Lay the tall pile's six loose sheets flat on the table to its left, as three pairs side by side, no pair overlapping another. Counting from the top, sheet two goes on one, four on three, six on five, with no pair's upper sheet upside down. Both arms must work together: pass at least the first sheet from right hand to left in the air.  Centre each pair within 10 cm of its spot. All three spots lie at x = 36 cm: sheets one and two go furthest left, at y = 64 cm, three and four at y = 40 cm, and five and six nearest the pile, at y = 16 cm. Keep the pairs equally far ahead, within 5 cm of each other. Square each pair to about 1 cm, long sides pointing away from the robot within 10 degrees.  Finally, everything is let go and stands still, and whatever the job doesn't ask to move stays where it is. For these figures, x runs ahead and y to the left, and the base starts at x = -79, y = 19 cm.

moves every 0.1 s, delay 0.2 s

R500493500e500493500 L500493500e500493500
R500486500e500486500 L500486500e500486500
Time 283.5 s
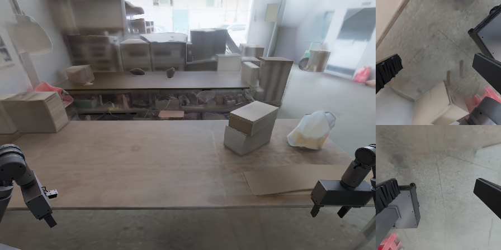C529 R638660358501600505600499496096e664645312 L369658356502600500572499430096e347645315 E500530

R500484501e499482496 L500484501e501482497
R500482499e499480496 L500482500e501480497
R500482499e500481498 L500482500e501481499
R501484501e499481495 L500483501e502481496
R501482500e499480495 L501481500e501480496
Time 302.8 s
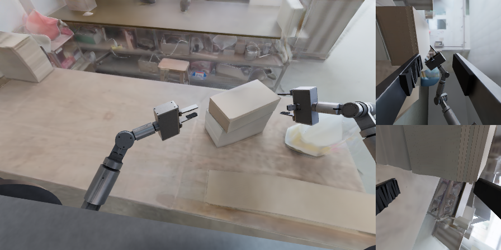C551 R617667416465559572474420553096e673643288 L508642382588500547500400500041e413666273 E508552

R481500491
R481500491
R482499491
R486499493
R490500495
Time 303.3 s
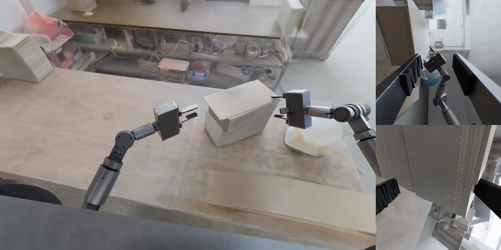C551 R607667411465559572474420553096e671645287 L508642382588500547500400500041e413666273 E508552

R495498496
R500496497
R495494491503499502500
R489492483505498503500
R478494474507497504500
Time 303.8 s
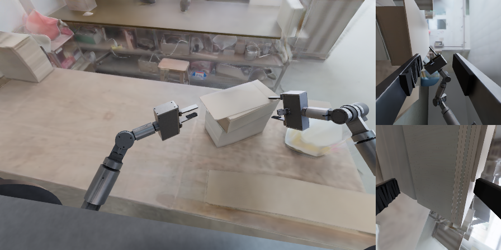C551 R603666408463557573474418551096e671647284 L508642382588500547500400500041e413666273 E508552

R468494469510495506500
R460496467511494507489
R455496468511494507489
R451496470510493508483
R449496472510492508485
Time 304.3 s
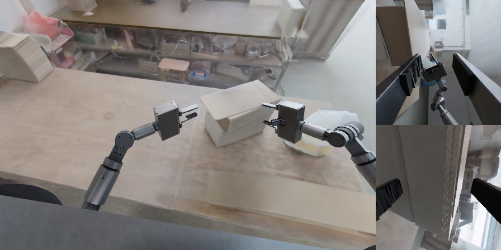C551 R585661392451537579481407531086e672653272 L508642382588500547500400500041e413666273 E508552

R449496473510493508481
R449495473510493508484
R451495474510493507482
R452496477509493507485
R458497488507494506489
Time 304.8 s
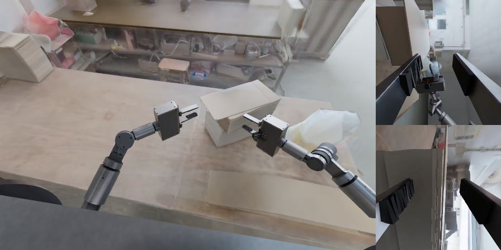C551 R557658378436511576493401509048e665659267 L508642382588500547500400500041e413666273 E508552

R465497498505496504492
R474498507503498502500
R482499513
R489498511
R493498507
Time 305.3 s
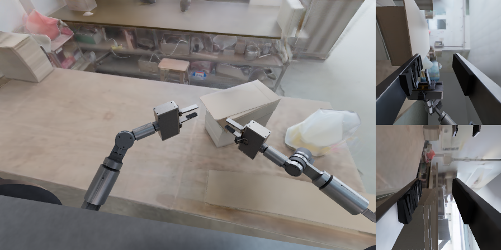C551 R540657378431501572499400500038e658660273 L508642382588500547500400500041e413666273 E508552

R496499504
R499499501
hold
hold
R495499504
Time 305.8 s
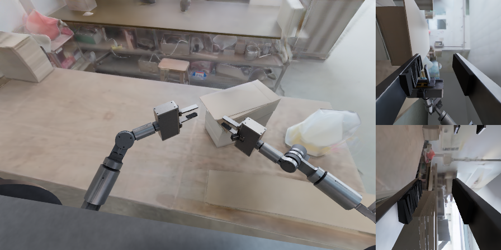C551 R538657380431501572499400500038e655660277 L508642382588500547500400500041e412667274 E508552

R490499508
R485498512500500501492 Le484505508
R482498515500501501492 Le480506510
R487498511500500500487
R492498507500500500489
R496499504501500500477 L502499501e484504510
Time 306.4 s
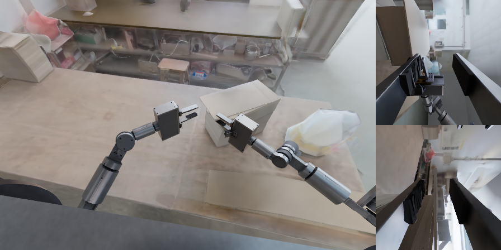C551 R531657386431500572500400501024e649660281 L508642382588500547500400500040e409668276 E508552

R499499500501500500478 L504500502e482504513
R500496500 L508502504
R500492499 L512501506
R501486494500498500500 L515501508
R501481489500497500499 L517502509e496499519
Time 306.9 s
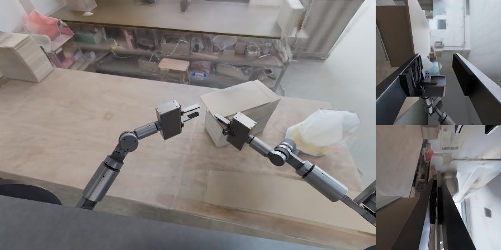C551 R530655387431500573500400500002e649659283 L511642384588500547500400500040e407668280 E508552

R502481485500496500499 L515502508e493499520
R503482481500494500499 L512503507
R503488485500494500499 L508501505
R502494490500496500499 L505501503
R501497495 L503501501
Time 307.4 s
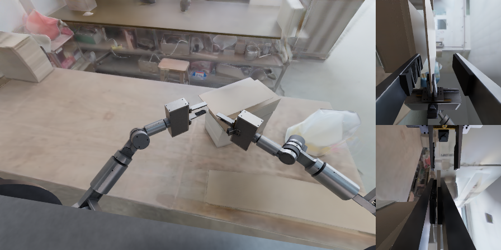C551 R531646378425500566500400501002e655656284 L518643388588500547500400500040e409667286 E508552

L501500500e492501506
Le491501506
hold
hold
hold
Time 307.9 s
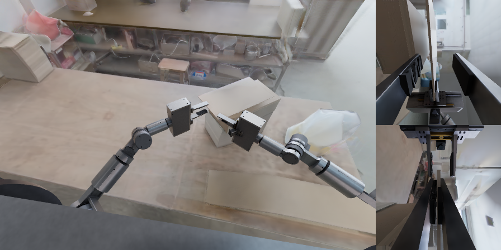C551 R531646377424500565500400500002e658654286 L519644388588500547500400500040e408667288 E508552

hold
hold
hold
hold
hold
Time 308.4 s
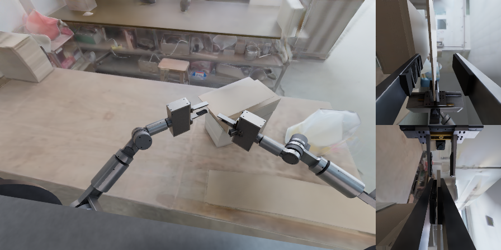C551 R531646377424500565500400500002e658654286 L519644388588500547500400500040e408667289 E508552

L504501502
L509502504
L514502507501501500491
L517503509501501499491e502495517
L512501507500500500485
L508499504500500501487
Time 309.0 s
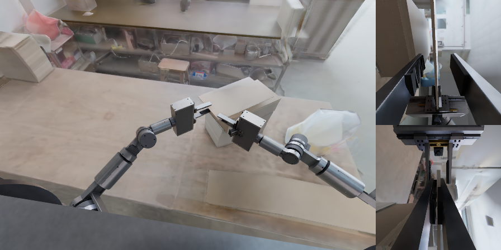C551 R531646377424500565500400500002e658654286 L525646391588500547500400500028e409666292 E508552

L504498502500500500477
L501499500500500499479e496500504
Le495500503
hold
hold
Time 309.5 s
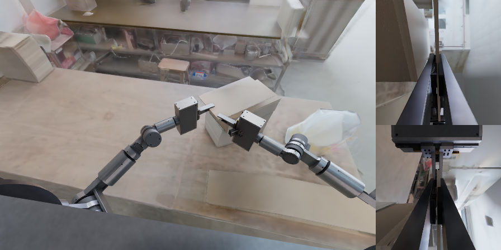C551 R531646377424500565500400500002e658654286 L527646392588499547499400500002e410665295 E508552

R501499500500500500534
R502499499500500500534
R505500496501500499517
R508500494500500500505
R517500492499500499500 L492499502500499500498
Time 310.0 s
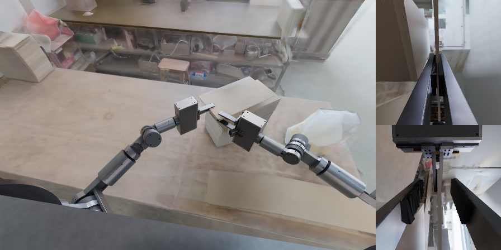C551 R532646376424500565500400500039e660654284 L527646392588499547499400500002e409665294 E508552

R526501490499501498500 L485499504500497500498e492503496
R537504498497504496508 L470500508500494501498
R545508506494505495508 L457501510500491501500
R550509516492507493511 L447501513500489500500
R553511524490509491510e517491493 L440501515500488500500
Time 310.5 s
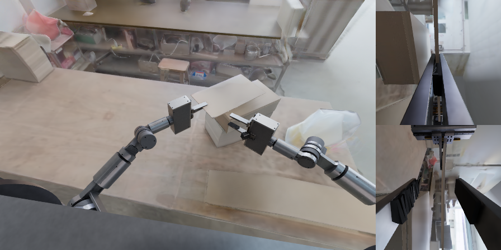C551 R548648374427508568496400507048e670652278 L514645396584500555500400499000e406667289 E508552

R553510526490509492512 L438503515499487500500
R553510527491508492510 L439505514499488499500
R553509527491508491511 L440510514500488500500
R553510527490509491510 L440515515500488501500
R553509527490509492512 L441517515500488500500
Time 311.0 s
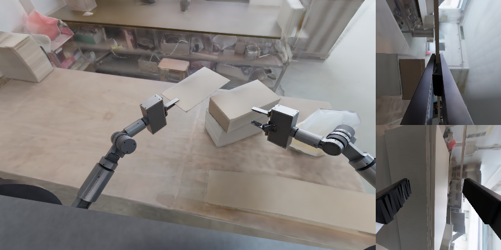C551 R578656388442535574482406529074e680645278 L480648405568500573500400500000e400670276 E508552

R553509527491508492510 L441519514500488500500
R550508528492507492512 L441520514500488500500
R547508528492507493510 L441519514500488500500
R540506529495505495500 L441519514499488501500
R535505531498502497500 L440519514499488501500
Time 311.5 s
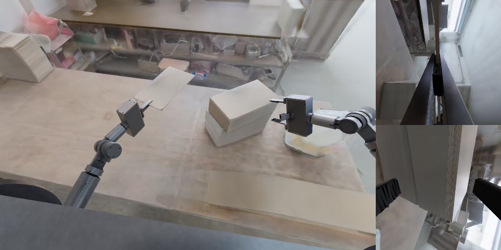C551 R606663403461556573475417550096e683638283 L447657413549499587499400499000e393671269 E508552

R528505528 L441519514500490500500
R522505526 L441519515500491500500
R515506518e490504506 L441519514500492500500
R509506511e491506503 L441519514499494500500
R504505505 L441520514498496501500
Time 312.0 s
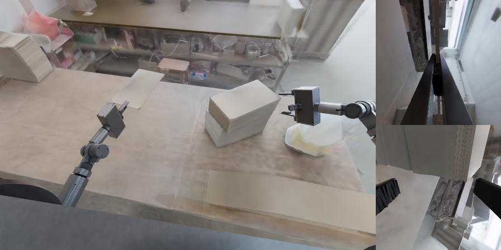C551 R621666417464558573474419552096e682635289 L414668422531499595499400500000e382672269 E508552

R501503501 L441518514498497502500
L440519515496498502500
L440518515495500502500
L441518514494500503500
L441520514492500503500
